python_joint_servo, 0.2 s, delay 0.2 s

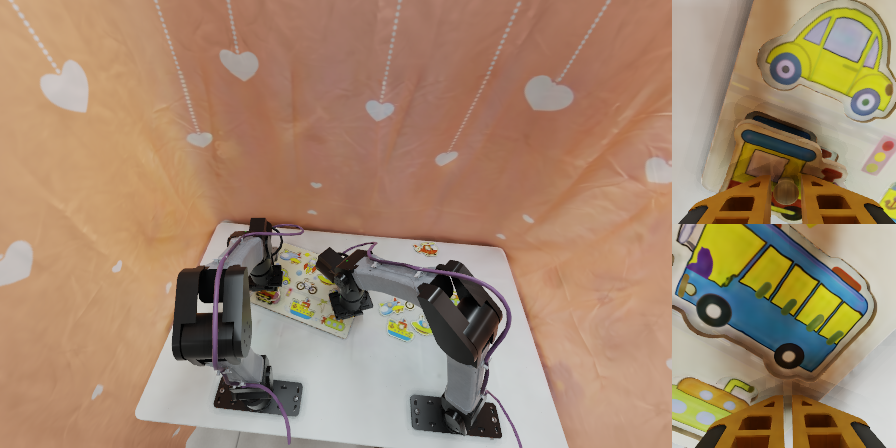R joints 50 111 72 -52 0 30, 217 29 19, 0 -2 -100, 35 -94 2, 0. L joints 8 90 52 -48 0 1, 261 266 39, 7 1 -100, 12 -99 0, 11. Camera -109 62 811, 63 3 -78, 9 -100 3
right.servo_j([0.875, 1.931, 1.260, -0.915, 0.007, 0.523])
right.gripper.move(0.000)
left.servo_j([0.139, 1.563, 0.904, -0.846, -0.002, 0.011])
left.gripper.move(0.011)

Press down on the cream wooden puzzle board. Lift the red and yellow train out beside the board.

right.servo_j([0.878, 1.928, 1.217, -0.857, 0.007, 0.527])
left.servo_j([0.140, 1.513, 0.939, -0.898, 0.001, 0.010])
left.gripper.move(0.000)
